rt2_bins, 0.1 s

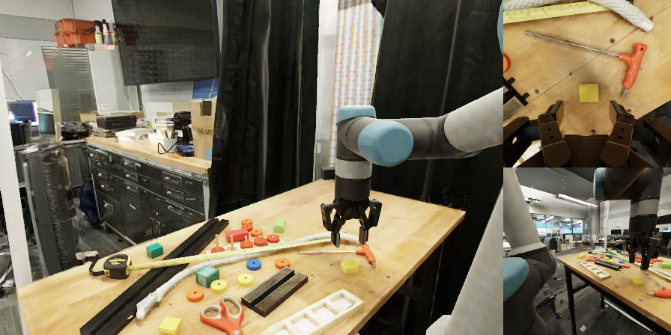R 372 -129 84, 0 0 -100, -56 -83 0, 55. Camera 47 468 424, 72 -65 -24, -68 -73 -3

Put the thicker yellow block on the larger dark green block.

0 128 128 126 128 128 128 90
